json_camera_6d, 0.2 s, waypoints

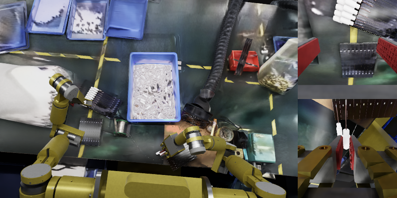R 77 297 1149, -29 48 83, 42 84 -34, 10. L -383 38 1187, -2 33 94, 99 10 -2, 83. Camera 1268, 2 -34 -94
{"right": {"position": [0.077, 0.297, 1.149], "rotation": [0.858, -0.248, 0.449, 0.420, 0.842, -0.337], "gripper": 0.010}, "left": {"position": [-0.383, 0.038, 1.187], "rotation": [0.100, -0.938, 0.331, 0.995, 0.100, -0.018], "gripper": 0.083}}

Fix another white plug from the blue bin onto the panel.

{"right": {"position": [0.074, 0.317, 1.167], "rotation": [0.834, -0.275, 0.478, 0.460, 0.826, -0.327], "gripper": 0.007}, "left": {"position": [-0.383, 0.038, 1.187], "rotation": [0.100, -0.939, 0.330, 0.995, 0.100, -0.019], "gripper": 0.083}}
